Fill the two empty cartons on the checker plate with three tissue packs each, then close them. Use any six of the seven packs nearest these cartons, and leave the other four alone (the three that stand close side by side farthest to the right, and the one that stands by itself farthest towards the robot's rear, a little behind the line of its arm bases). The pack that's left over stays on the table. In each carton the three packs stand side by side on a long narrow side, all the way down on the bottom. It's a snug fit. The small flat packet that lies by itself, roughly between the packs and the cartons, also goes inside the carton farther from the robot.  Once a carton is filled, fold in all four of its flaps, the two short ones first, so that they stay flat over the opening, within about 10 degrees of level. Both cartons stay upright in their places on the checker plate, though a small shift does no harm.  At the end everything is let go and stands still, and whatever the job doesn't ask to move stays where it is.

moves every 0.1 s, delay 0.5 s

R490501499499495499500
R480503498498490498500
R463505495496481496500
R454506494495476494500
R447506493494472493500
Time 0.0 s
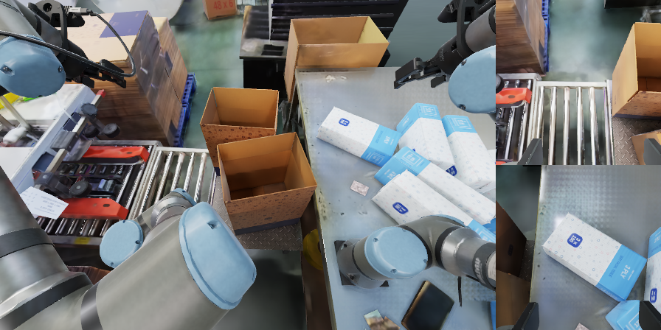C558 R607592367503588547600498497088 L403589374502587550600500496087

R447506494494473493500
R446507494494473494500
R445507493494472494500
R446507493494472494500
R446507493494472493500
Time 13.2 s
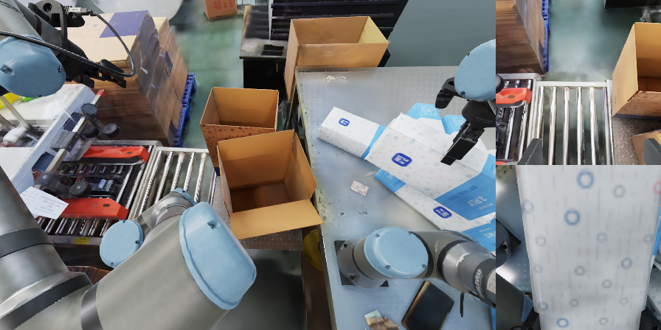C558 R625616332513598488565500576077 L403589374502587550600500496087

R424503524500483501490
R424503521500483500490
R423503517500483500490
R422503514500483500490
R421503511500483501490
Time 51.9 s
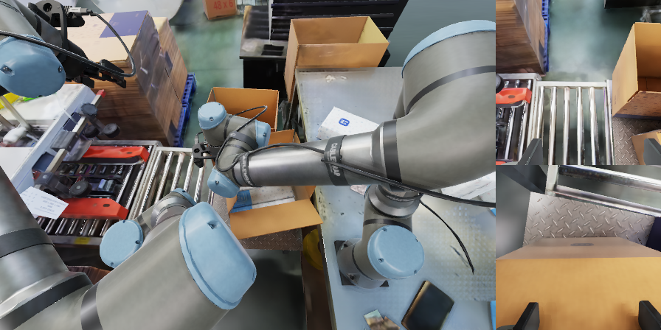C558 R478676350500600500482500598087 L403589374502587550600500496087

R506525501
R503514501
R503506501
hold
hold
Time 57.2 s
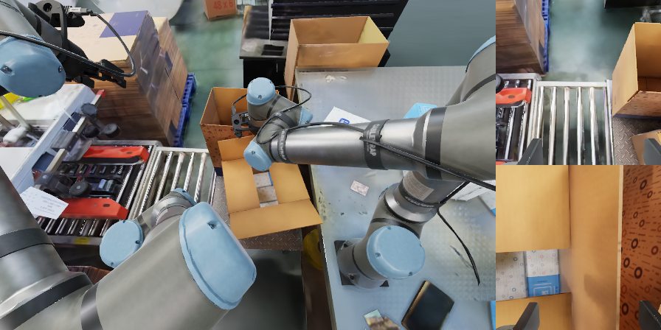C558 R506671382496597524483476596087 L403589374502587550600500496087

R507545460487500498500
R504541477492500498500
R503533486495500499500
R501516496
R501508498
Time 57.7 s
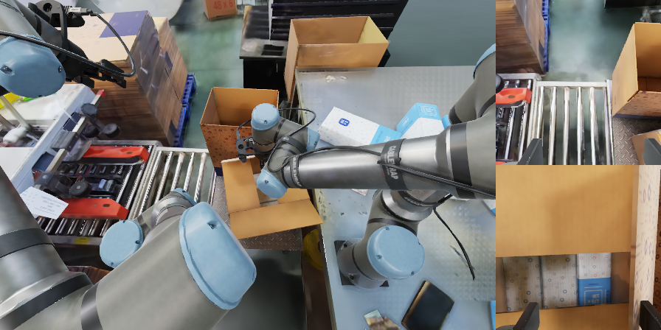C558 R510681360498599510483490598087 L403589374502587550600500496087

hold
hold
R502493488505500501500
R504487476509500502500
R507476457516500503500
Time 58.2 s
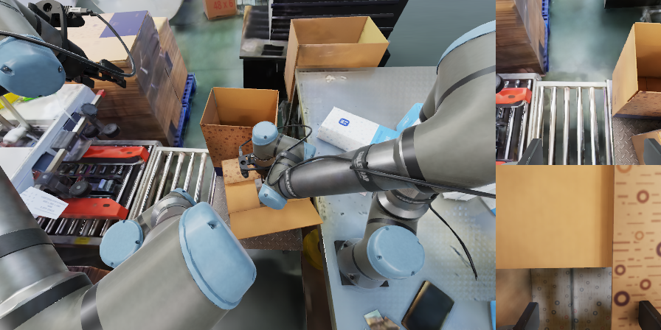C558 R511695351500600500482500598087 L403589374502587550600500496087

R509471448519500504500
R511466439522500504500
R512466438522500504500
R512470436519500504500
R511475434517500504500
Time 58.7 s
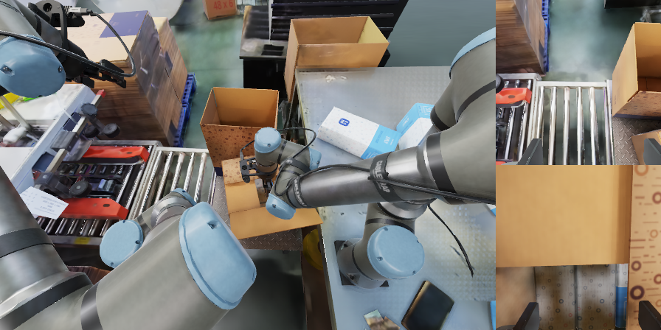C558 R512693345499600507482493598087 L403589374502587550600500496087

R510495441510500502500
R508512449505500501500
R503523488498500500500
R497521519495500499500
R493498543488500498500
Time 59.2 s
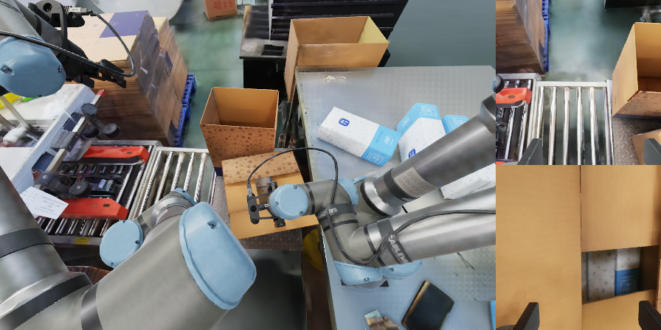C558 R518678314493591540484459590087 L403589374502587550600500496087

R493476542483500496500
R491464546478500497500
R490471550476500496500
R490484555479500497500
R489492557482500497500
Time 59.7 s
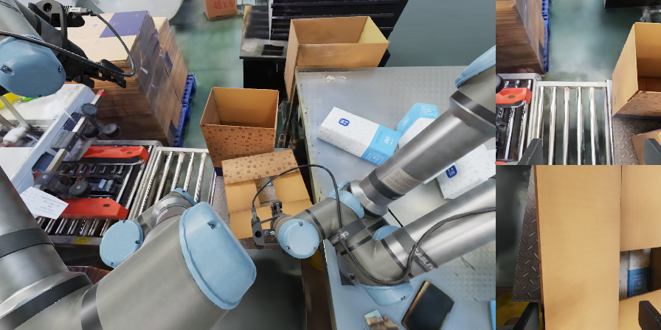C558 R519683308493591540484460590087 L403589374502587550600500496087

R490505558489500498500
R489512558494500499500
R490525553
R490533549
R492542537
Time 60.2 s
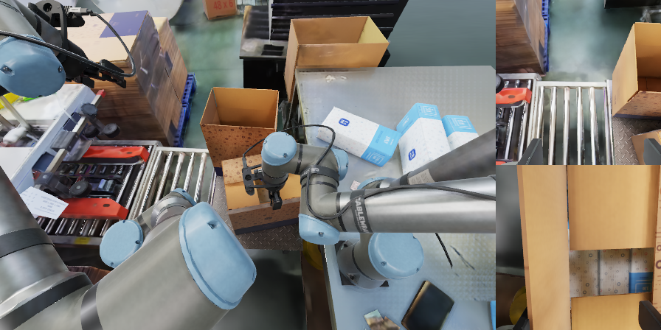C558 R515672330498600508483492598087 L403589374502587550600500496087

R494545530
R497538517
R498530511
R498514504
R500507502
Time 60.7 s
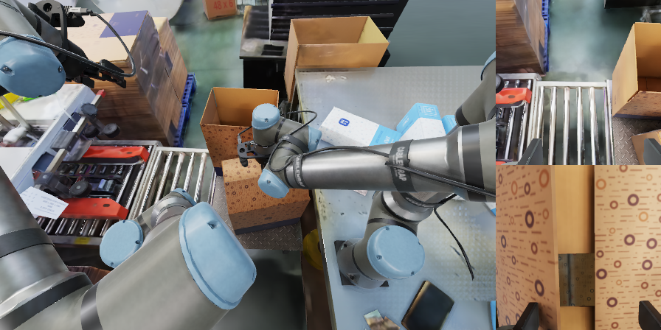C558 R510684356499600500483500598087 L403589374502587550600500496087

hold
hold
R501485502
R501470504
R500446507
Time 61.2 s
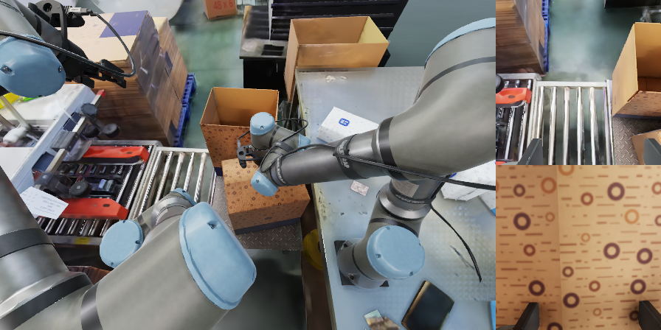C558 R509695361499600500483500598087 L403589374502587550600500496087

R499434508
R497425513
R496427517
R492433530500503500500
R489438540500505500500
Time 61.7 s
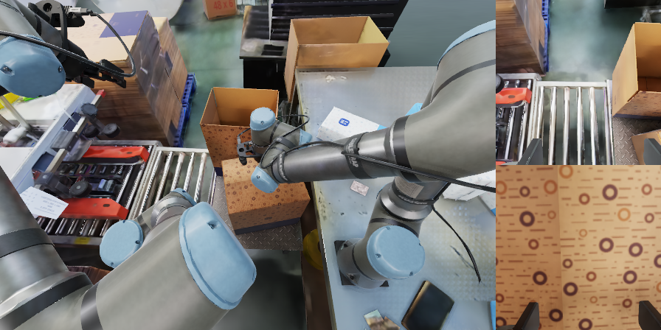C558 R510687362500600500483500598087 L403589374502587550600500496087

R483452554500507500500
R480463560500508500500
R478476567500509500500
R477481568500509500500
R477485570500509500500
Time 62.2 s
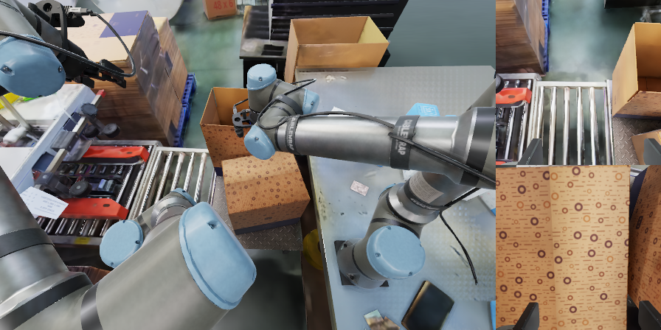C558 R507655372500600500486500599087 L403589374502587550600500496087

R476486570500509500500
R477486569500510500500
R477486566500509500500
R482489552500508500500
R486492540500505500500
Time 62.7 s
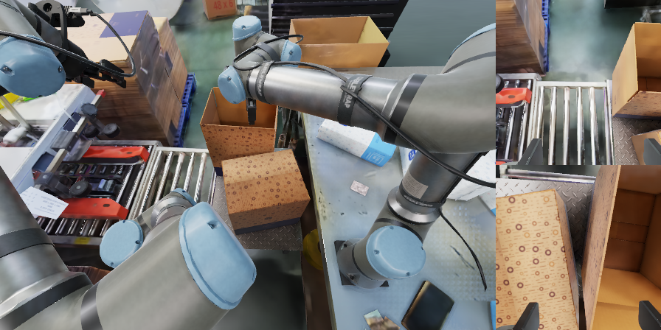C558 R498642402500600500498500600087 L403589374502587550600500496087

R493496520
R497498509
hold
hold
hold
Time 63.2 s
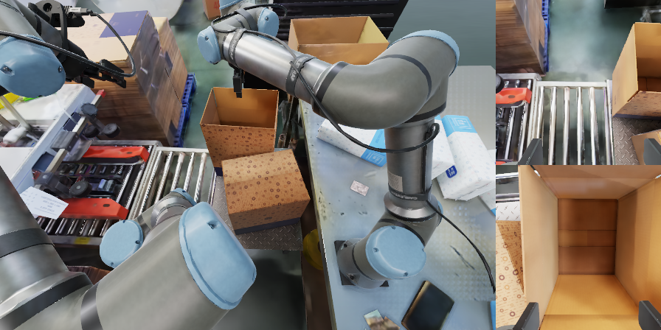C558 R489637428500600501512500599087 L403589374502587550600500496087

R505510506
R510520512
R518537522
R523546527
R524556530
R522558529
R515557526
